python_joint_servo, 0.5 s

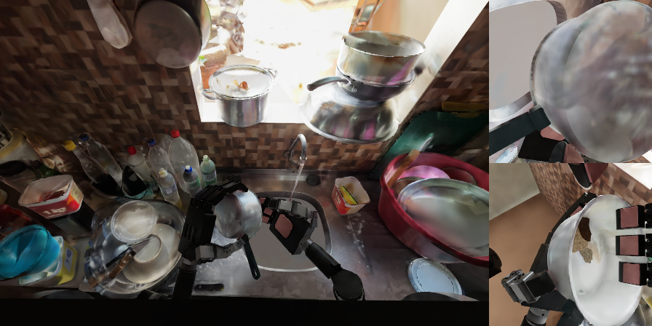R joints -115 99 76 -99 59 18 49, 463 -50 261, 76 25 60, 13 84 -52, 63, tips -26 91 162, -21 153 179, -25 178 157, -23 198 130. L joints 92 101 103 63 8 57 143, 411 23 254, 9 -88 46, -99 -2 17, 90, tips -49 -84 161, 19 -196 198, 15 -221 173, 12 -237 140. Torso joints 120. Base. Camera 113 -1 862, 66 1 -75, 1 -100 -1
right.servo_j([-2.009, 1.723, 1.325, -1.723, 1.029, 0.318, 0.858])
right.gripper.move(0.063)
right.move_thumb(-0.026, 0.091, 0.162)
right.move_index(-0.021, 0.153, 0.179)
right.move_middle(-0.025, 0.178, 0.157)
right.move_ring(-0.023, 0.198, 0.130)
left.servo_j([1.600, 1.759, 1.797, 1.100, 0.140, 1.002, 2.498])
left.gripper.move(0.090)
left.move_thumb(-0.049, -0.084, 0.161)
left.move_index(0.019, -0.196, 0.198)
left.move_middle(0.015, -0.221, 0.173)
left.move_ring(0.012, -0.237, 0.140)
torso.move(0.120)
base.move(0.000, 0.000, 0.000)

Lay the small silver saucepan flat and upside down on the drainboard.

right.servo_j([-1.985, 1.685, 1.317, -1.700, 1.072, 0.298, 0.857])
right.gripper.move(0.062)
right.move_thumb(-0.025, 0.091, 0.162)
left.gripper.move(0.088)
left.move_index(0.020, -0.196, 0.198)
left.move_middle(0.016, -0.221, 0.173)
